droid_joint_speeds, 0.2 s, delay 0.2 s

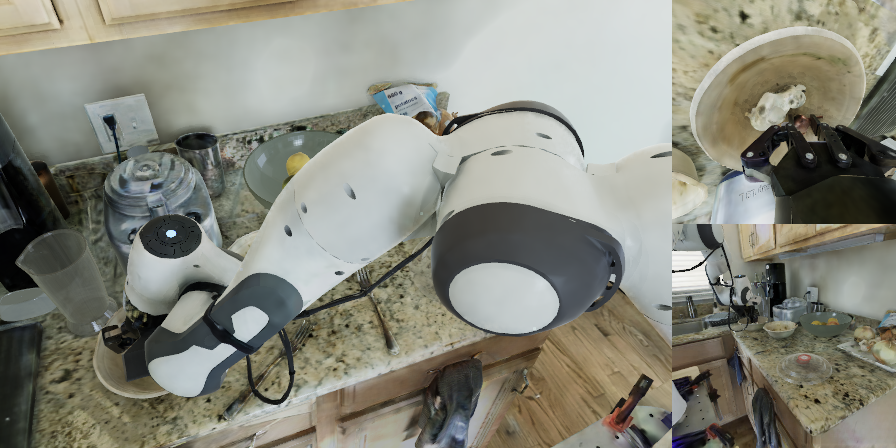R joints 43 47 2 -93 -2 165 45, 548 558 31, 27 29 -92, -6 96 29, 35. Camera 19 450 741, 65 -31 -69, -43 -90 0

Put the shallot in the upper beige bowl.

[-0.03, 0.00, 0.03, 0.00, -0.05, 0.00, 0.04, 0.43]
